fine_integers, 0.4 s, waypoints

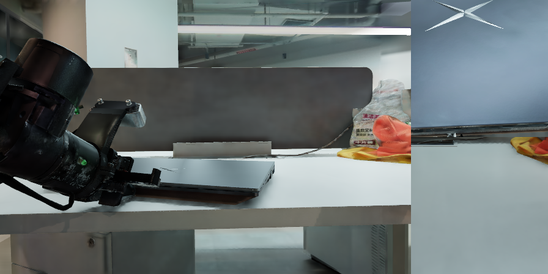R 241 -303 119, 98 -3 -21, -4 -100 -3, 88. L 332 111 12, 85 -27 -44, -32 -95 -4, 0. Camera -36 -10 97, 100 2 -2, 2 -100 -1
24146,-30323,11905,24363,-704,19786,8780,33182,11079,1233,25159,-4483,15764,0

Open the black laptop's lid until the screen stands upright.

24147,-30323,11909,24361,-705,19788,8780,34677,10556,7121,22918,-3535,18328,0
